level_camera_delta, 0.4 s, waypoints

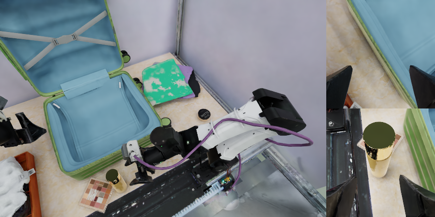R -115 622 187, -88 36 -32, -34 0 94, 66. L -475 557 315, 15 56 81, 97 -24 -1, 86. Camera 753, 0 80 60, 100 0 0

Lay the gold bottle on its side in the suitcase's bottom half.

R474529491495510517499
